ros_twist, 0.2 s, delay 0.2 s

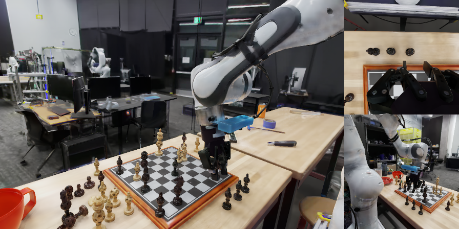R 320 5 97, -32 0 -95, 0 100 0, 42. Camera 50 477 420, 70 -67 -25, -68 -73 4

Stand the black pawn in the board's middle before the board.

twist: {linear: {x: 0.248, y: 0.033, z: -0.010}, angular: {x: 0.02, y: -0.21, z: 0.03}}
gripper: {position: 0.042}
